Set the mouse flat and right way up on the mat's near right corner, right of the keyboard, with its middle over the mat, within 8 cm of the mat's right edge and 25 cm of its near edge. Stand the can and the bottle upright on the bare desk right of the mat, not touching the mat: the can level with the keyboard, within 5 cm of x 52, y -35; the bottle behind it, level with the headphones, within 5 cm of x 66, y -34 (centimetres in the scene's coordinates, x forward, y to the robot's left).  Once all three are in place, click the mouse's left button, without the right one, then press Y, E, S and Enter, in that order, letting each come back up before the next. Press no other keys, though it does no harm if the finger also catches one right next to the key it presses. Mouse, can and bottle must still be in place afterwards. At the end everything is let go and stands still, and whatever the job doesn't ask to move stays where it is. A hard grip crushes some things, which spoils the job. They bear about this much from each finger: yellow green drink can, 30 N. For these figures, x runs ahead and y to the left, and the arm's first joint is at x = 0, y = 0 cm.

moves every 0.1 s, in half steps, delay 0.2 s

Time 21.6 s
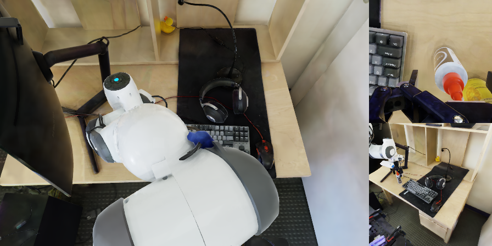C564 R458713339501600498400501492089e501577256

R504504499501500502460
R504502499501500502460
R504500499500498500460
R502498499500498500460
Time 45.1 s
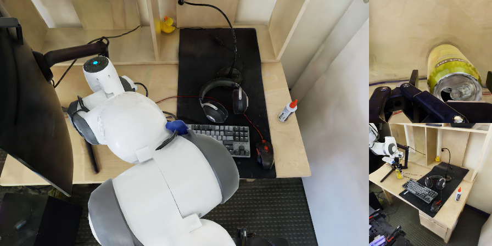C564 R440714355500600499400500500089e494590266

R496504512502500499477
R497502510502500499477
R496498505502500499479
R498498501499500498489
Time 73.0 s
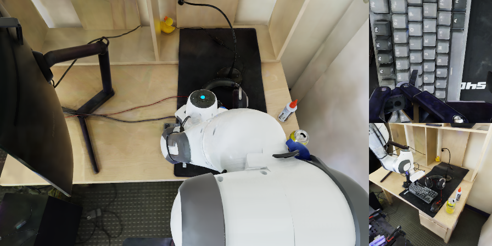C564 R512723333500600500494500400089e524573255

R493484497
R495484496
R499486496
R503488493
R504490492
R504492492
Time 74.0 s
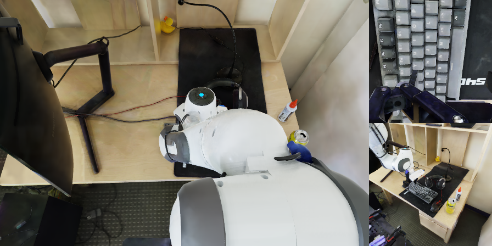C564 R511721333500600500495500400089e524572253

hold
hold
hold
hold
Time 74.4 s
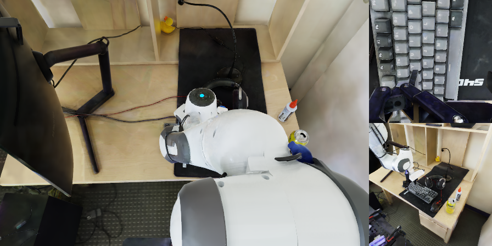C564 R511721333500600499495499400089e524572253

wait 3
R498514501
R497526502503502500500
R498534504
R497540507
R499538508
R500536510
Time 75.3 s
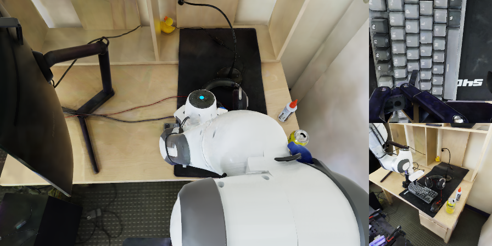C564 R511722332500600500494500400089e524572253

R501534512
R502532513
R502530513
R502530513
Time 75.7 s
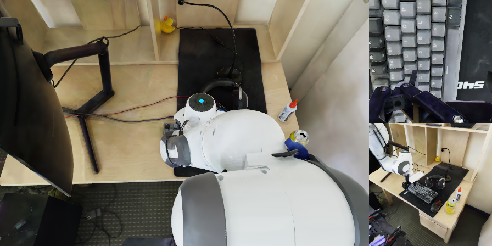C564 R511725331499600500494500400089e524573255

R503530515
R502530516
R502532516
R502528516
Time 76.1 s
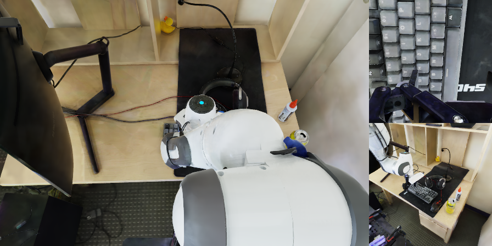C564 R511727331499600500494500400089e524574256

R500524517
R500520517
R500518517
R500518517
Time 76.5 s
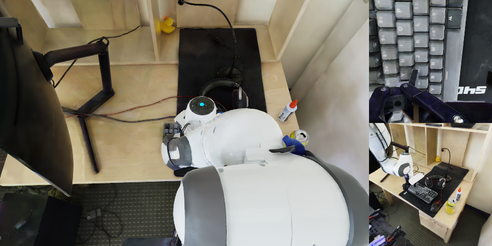C564 R511728331499600500494500400089e525575257

R500518517
R500516517
R499512513
R499508508
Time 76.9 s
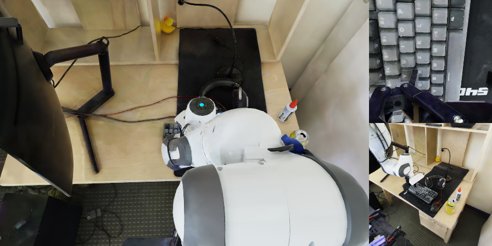C564 R511729331499600500494500400089e524576258

R499506506
R498504501
R500504500
R500504497
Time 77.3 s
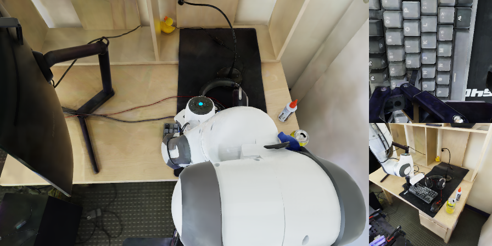C564 R511730333500600501494501400089e524576259

R500504497
R500480497
R500454497
R500444497
R500434493
R471444486
R442454484
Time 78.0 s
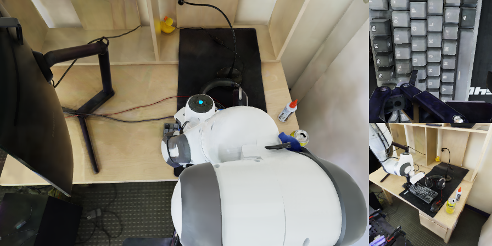C564 R511728335500600502494502400089e524576258

R421466482
R417474483
R434476483
R464490487
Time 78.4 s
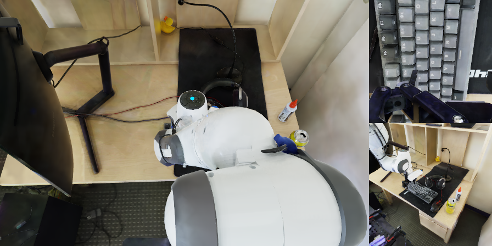C564 R503724336500600503494503400089e522574257

R488502486
R502512489
R506518491
R505514494
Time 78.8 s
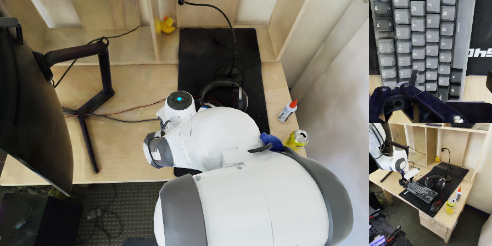C564 R496724335499600502494502400089e519575257

R503504498
hold
R501492502
R502490499
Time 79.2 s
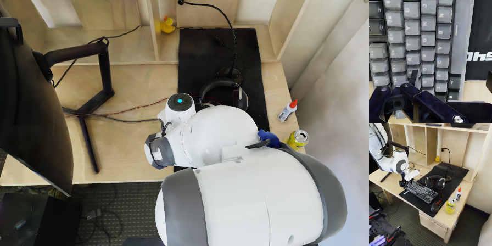C564 R497727334500600500494500400089e519576259

R502494499
R502500496
R502504496
R502508496
R500510497
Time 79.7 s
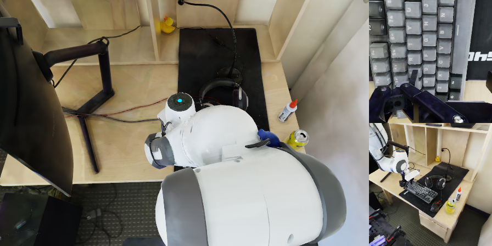C564 R497727334500600500494500400089e519577259

R500512497
R500512497
R500512500
R500510500
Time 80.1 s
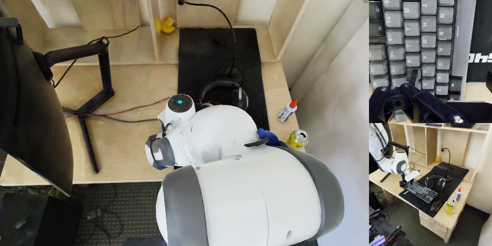C564 R497729334500600500494500400089e519577260

R502508499
R502506499
R500504497
R500504497
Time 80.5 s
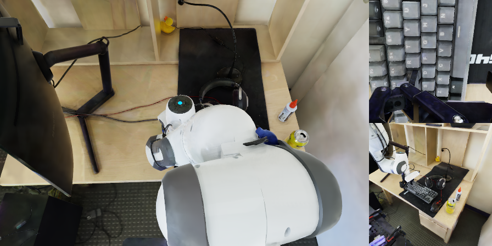C564 R497730334500600501494501400089e519577260

R500504497
R500504497
R500504497
R500478497
R500454497
R500446497
R501440494
R485450472
R473462451
R472472446
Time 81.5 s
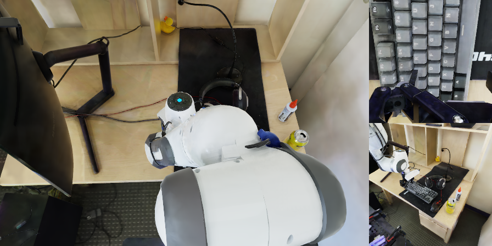C564 R497726336500600503494503400089e519576259

R483488451494502502500
R493500463
R500506473
R499512478
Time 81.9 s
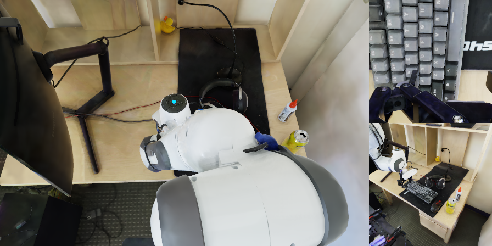C564 R493725332500600502495502400089e518575257

R500510483
R499506488
R500500490
R501496492
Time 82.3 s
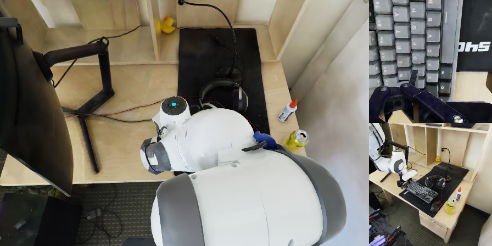C564 R493727330500600500494500400089e518575257

R501494492
R500498493
R501504492
R501506492
R500510493
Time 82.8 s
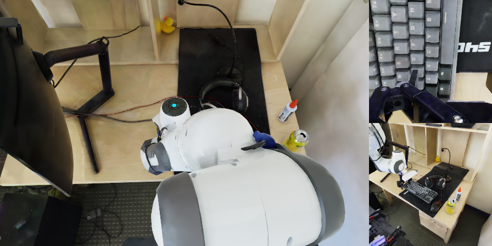C564 R493728330500600500494500400089e518576258

R499512496
R499512496
R499514496
R500514497
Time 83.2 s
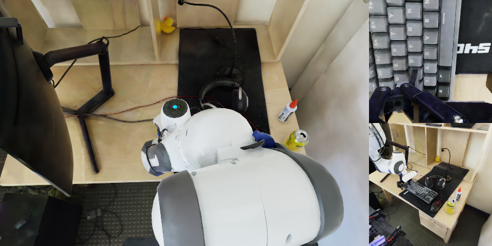C564 R493729330499600500494500400089e518576259

R499510496
R499508496
R499506496
R499506496
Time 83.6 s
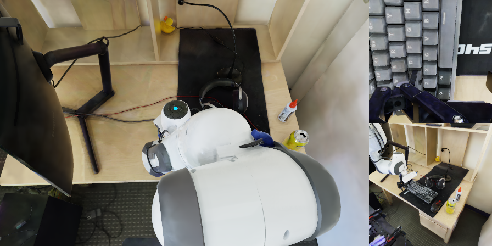C564 R493730330499600501493500400089e518577259

R499506496
R499506496
R499504496
R499504496
R499480496
R499454496
R499444496
R501434494
R532444490
R565456484
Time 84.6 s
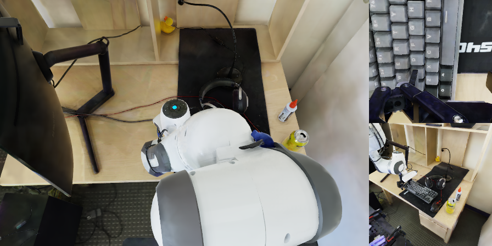C564 R493728331499600502494502400089e518576258

R583468478
R596476476
R597478478
R587476481
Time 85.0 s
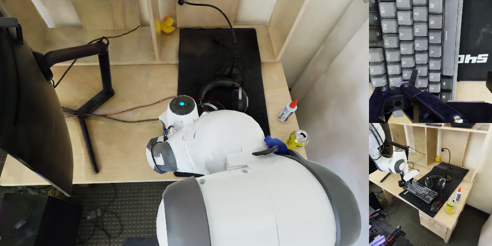C564 R501725331500600502492502400089e521573255

R588476482
R591476483
R586476483
R589476484
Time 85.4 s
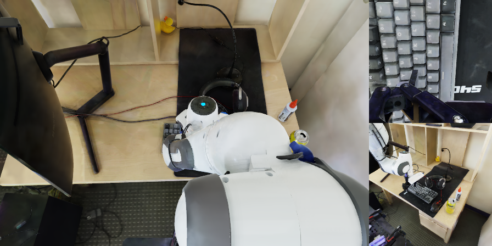C564 R514725330500600500492500400089e526573254

R590476485
R584478485
R587478485
R583478486
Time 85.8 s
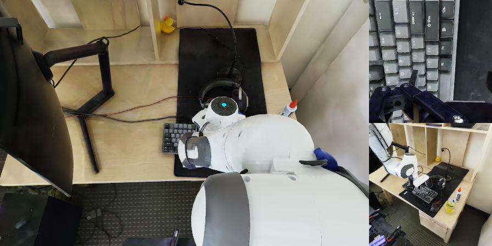C564 R528725329500600500492500400089e530572253

R577478487
R558478489
R531488493
R512500496
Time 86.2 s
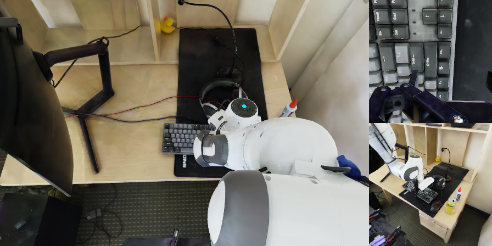C564 R541725327500600500492500400089e534572252

R500508497
R499516498
R500514500
R501508502
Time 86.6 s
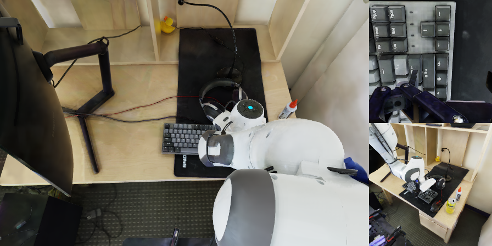C564 R544725326500600500492500400089e536572252

hold
R503494505
R503492505
R503496505
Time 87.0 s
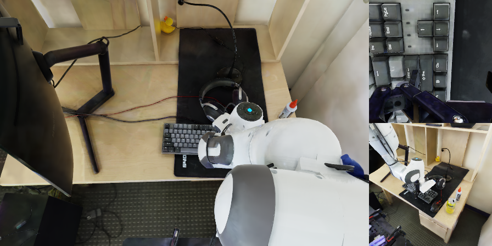C564 R543728326500600500492500400089e536574253

R502502503
R502506503
R501510502
R501514502
